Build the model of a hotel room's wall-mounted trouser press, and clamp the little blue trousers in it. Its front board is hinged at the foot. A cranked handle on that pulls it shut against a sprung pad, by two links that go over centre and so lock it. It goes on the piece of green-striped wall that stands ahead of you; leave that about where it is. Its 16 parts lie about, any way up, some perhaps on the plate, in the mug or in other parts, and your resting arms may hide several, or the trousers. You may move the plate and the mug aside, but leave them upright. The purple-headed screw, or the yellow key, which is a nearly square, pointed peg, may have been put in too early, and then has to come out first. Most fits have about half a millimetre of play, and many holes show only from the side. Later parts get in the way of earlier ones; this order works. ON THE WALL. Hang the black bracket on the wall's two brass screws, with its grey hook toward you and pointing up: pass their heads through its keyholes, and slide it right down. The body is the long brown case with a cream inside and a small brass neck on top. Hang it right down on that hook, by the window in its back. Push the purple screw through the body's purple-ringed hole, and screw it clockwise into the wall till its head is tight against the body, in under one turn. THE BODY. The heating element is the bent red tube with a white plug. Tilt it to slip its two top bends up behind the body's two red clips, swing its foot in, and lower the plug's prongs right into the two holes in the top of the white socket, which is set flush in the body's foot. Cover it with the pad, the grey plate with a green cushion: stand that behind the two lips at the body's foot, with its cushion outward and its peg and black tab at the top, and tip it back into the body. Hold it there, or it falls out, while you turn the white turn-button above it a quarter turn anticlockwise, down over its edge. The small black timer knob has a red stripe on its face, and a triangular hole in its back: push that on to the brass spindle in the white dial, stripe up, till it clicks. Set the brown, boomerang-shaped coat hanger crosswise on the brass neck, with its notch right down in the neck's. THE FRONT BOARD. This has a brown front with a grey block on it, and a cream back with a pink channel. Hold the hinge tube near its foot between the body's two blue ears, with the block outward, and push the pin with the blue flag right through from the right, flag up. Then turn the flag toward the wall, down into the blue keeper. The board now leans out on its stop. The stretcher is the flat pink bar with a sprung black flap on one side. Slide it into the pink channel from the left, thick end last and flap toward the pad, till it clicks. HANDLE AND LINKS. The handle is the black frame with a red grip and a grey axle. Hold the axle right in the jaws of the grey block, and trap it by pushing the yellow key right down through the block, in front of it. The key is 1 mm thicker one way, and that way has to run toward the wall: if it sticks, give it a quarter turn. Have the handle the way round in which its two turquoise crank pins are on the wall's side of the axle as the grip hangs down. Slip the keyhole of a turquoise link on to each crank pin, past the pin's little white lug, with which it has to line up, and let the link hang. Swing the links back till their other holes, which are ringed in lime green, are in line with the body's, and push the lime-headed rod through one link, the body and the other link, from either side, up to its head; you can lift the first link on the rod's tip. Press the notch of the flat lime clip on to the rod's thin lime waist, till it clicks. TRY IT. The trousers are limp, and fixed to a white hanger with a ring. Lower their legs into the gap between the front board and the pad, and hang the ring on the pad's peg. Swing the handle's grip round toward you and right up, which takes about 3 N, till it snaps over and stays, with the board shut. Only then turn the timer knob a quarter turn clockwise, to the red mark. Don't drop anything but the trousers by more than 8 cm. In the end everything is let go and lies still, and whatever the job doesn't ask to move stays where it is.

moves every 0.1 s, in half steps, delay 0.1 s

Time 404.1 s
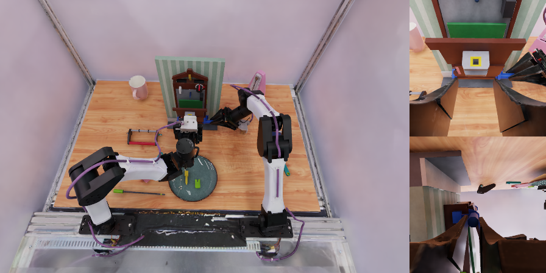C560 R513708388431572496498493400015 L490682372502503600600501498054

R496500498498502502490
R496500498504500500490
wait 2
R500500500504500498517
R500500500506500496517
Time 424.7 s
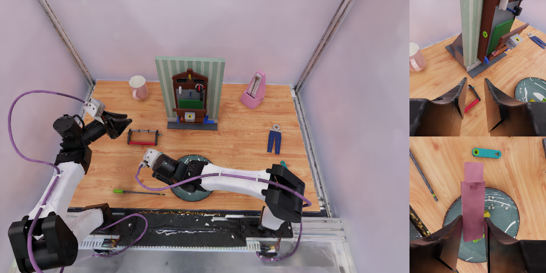C560 R474699327453575546543474586031 L436662364568508573573493432026

R547434551544484503490 L546498471458524502500
R540448542538486502490 L541500476462522502500
R543440546542484504490 L542492472462524502500
R541434548544482505490 L544492465458526502500
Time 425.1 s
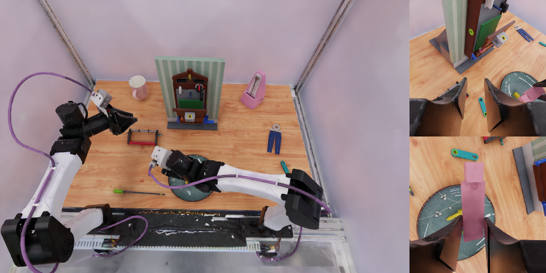C560 R480692333449566555538460583031 L441660363574519565567485428026

R536448540536484504490 L540492468466524500500
R539438544540482504490 L544486465464526500500
R535432544544480503490 L546488457460528500500
R528450532536480502490 L540486464466524500500
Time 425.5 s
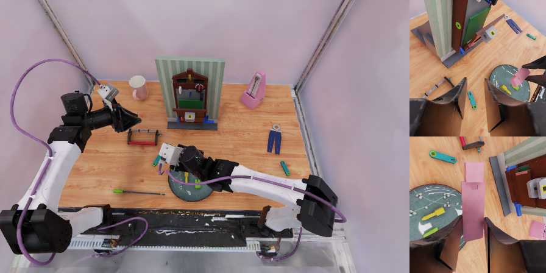C560 R487684339445555563534446577031 L446659361579530554561475425026

R532442534538478504490 L544480461464526498500
R530436534542474506490 L546484455460528498500
R524448527534476504490 L542482460464526498500
R530440528540476506490 L548480457464526498500
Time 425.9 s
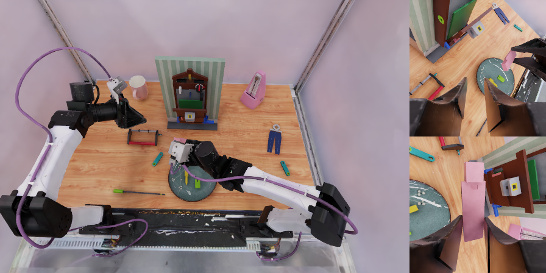C560 R494678346442544568529433568031 L452656360583538541554464424026

R528434526542472506490 L551484449460528498500
R523448519536474504490 L545480453466524496500
R531442518538474504490 L558480455462526496500
R527436516542470504490 L563484450456528497500
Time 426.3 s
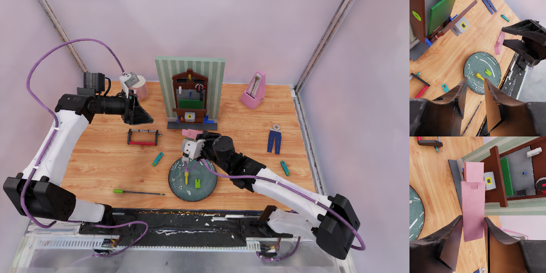C560 R502671352438533571526423558031 L459655357585545527547454425026

R516454505532474504490 L579484451456528497500
R504466498524478505490 L581488453458526496500
R483478487514482503490 L569494452462520496500
R479490483508482504490 L554488459468514496500
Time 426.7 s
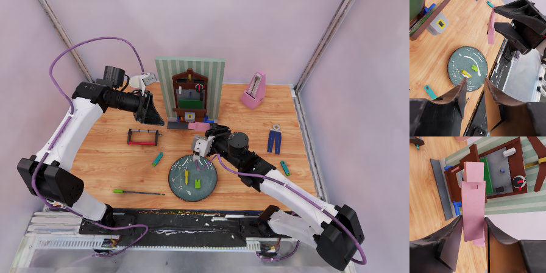C560 R507665356434524572523416549031 L470656354587549508539444427026

R485494485506488504490 L544486467476508495500
R487494487504488504490 L536486472480506495500
R489496489504492504490 L531486476484504495500
R491492490502494504490 L527488484488504495500
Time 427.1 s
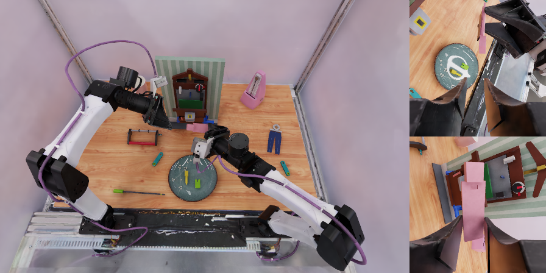C560 R505665355431522569521415548031 L476657351587550500536438431026

R496494494 L525488489490502495500
R498498496 L526488491492502494500
L526490491492502494500
L522492491492502494500
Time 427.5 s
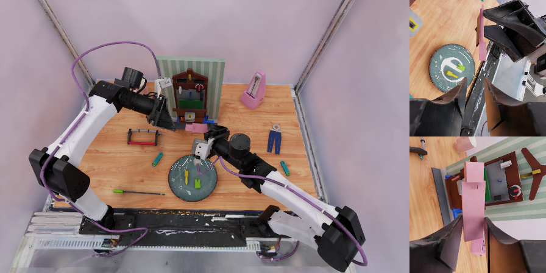C560 R504664354429520568521414547031 L479657350587550498535436432026

R500504500 L516494493492502496500
L510496493492502496500
L508496492492502496500
L506492492492502496500
